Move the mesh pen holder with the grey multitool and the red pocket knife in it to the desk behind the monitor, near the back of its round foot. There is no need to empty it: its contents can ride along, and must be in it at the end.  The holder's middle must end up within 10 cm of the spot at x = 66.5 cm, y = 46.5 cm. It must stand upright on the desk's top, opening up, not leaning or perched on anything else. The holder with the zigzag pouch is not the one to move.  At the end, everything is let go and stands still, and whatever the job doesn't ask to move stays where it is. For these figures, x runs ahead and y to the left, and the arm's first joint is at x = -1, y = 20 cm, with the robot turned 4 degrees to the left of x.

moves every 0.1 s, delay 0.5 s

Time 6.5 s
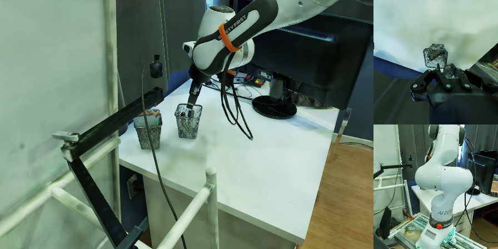C535 R500630466475595518483514402040e584516375

R493527505
R494523505
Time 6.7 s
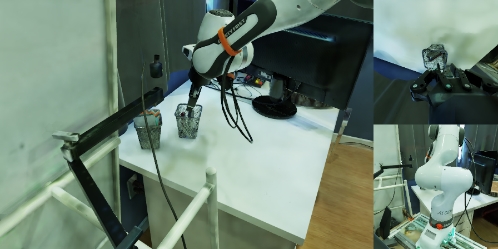C535 R500634465475595518484514402040e583518376

R494520505
R495516504
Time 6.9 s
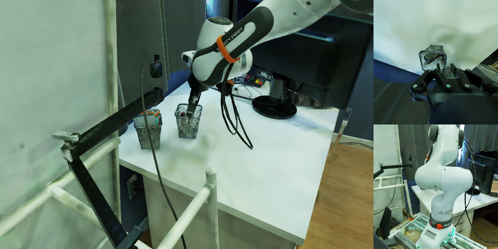C535 R499639465475595517485514402040e582520378

R495513504
R496509503
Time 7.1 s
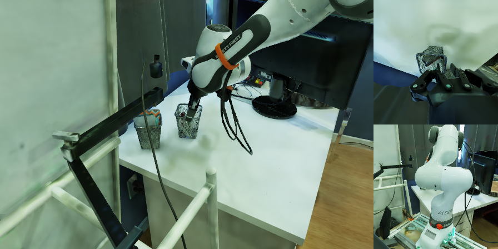C535 R499644465475595517485514402040e581523379

R497506503
R498503502500501501460
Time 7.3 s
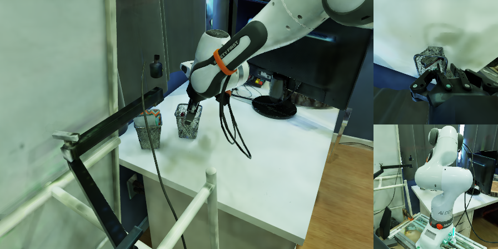C535 R498647465475595517486514402040e580526380

R499501502500501501460
R500500501500501500463
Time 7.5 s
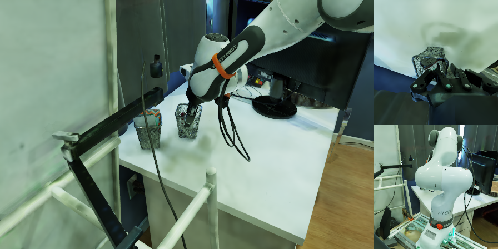C535 R497650466475595517486514402040e579527381

R500500501500501500472
R500500501500501500482
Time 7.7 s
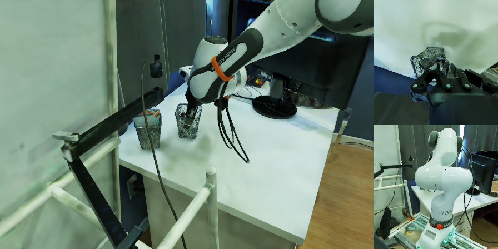C535 R497651466475595517486514402040e579529381

R500500500499501500491
R500500500499501500495
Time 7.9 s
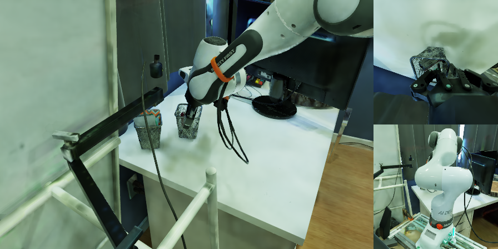C535 R497651466475595517486514402027e578529381

R500500500499501500495
hold
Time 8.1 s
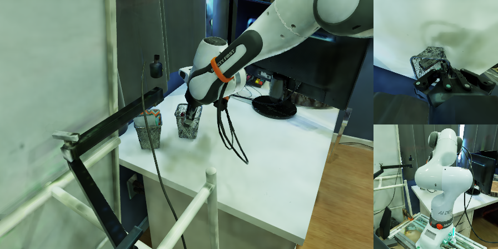C535 R497651466475595517486514402009e578529381

hold
hold
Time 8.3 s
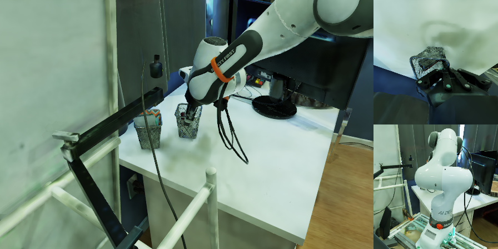C535 R497651466475595517486514402004e578529381

hold
hold
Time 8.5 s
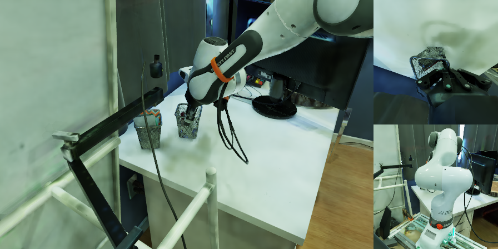C535 R497651467475595517486514402004e578529381

R501494499
R501488498
R501478498
R501468498
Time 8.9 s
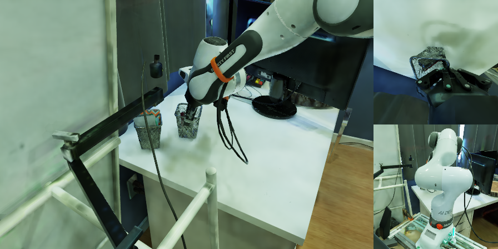C535 R497651467475595518485514402004e578529381

R501461498
R501456496
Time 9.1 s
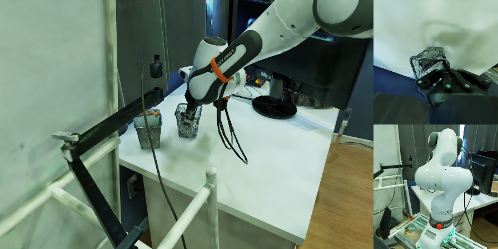C535 R497651467475595517485514402004e578529381

R501463495
R502472494
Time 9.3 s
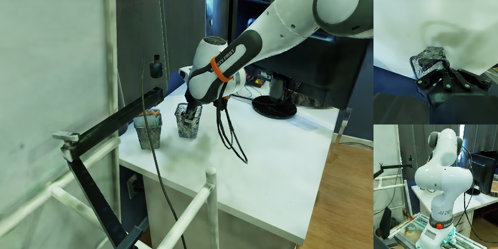C535 R497651467475595517485514402004e578529381

R503481492
R503486492
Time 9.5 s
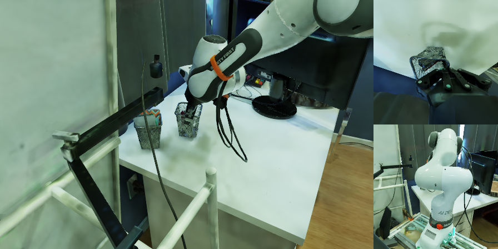C535 R497649468475595517485514402004e579528381

R503487492
R504488492
